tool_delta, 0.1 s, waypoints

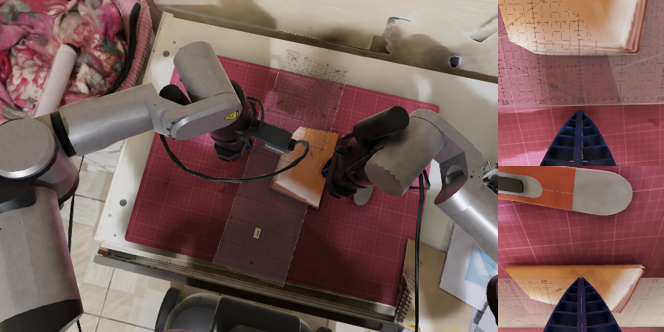R 162 854 170, -21 97 8, -32 1 -95, 0. L 1 857 226, 21 97 -7, -32 0 -95, 0. Camera 891, 1 98 21, 100 -1 0

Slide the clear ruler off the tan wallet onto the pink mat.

R504501516501500500500 L498501515500499499500
